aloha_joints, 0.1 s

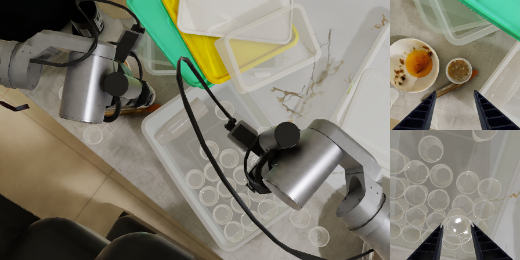R joints -75 -50 63 -114 -79 86 -91, 323 -84 118, 2 14 -99, 99 -17 0, 40. L joints -51 78 -52 -133 64 82 10, 318 240 111, 25 4 -97, 17 -99 1, 55. Camera 194 7 965, 14 8 -99, 51 -86 0
[-0.885, 1.357, -0.899, -2.323, 1.117, 1.429, 0.170, 0.53, -1.311, -0.881, 1.105, -1.991, -1.371, 1.500, -1.580, 0.39]

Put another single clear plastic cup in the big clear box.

[-0.747, 1.611, -0.861, -2.359, 1.206, 1.235, 0.305, 0.54, -1.386, -0.690, 1.137, -1.906, -1.340, 1.534, -1.470, 0.37]
